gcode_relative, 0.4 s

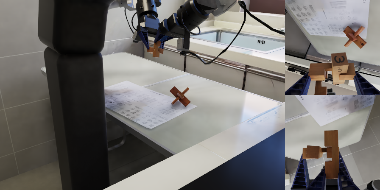R 301 23 239, -15 73 -66, -96 5 27, 19. L 313 62 203, -25 -62 -74, 96 -7 -27, 64. Camera -344 -830 451, 52 77 -38, 83 -56 0

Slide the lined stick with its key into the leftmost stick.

T1 G91 G1 X2.9 Y7.6 Z-3.3 A0.0 B0.0 C0.0 S0.0
T2 G91 G1 X-0.3 Y0.3 Z-0.3 A0.0 B0.0 C0.0 S23.6
